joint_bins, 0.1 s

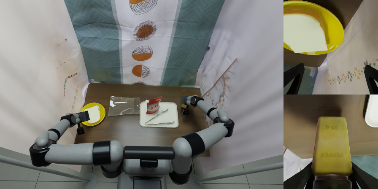R joints -63 55 -81 -79 -71 -19 -25, 507 -336 92, 49 -12 -86, 22 98 -1, 43. L joints -75 88 -99 -99 -75 -17 -17, 333 454 141, 44 19 -88, -31 95 5, 89. Camera -120 32 1186, 53 -1 -85, 0 -100 1

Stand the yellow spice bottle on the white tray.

124 133 120 114 124 130 128 93 128 128 128 128 128 128 128 254
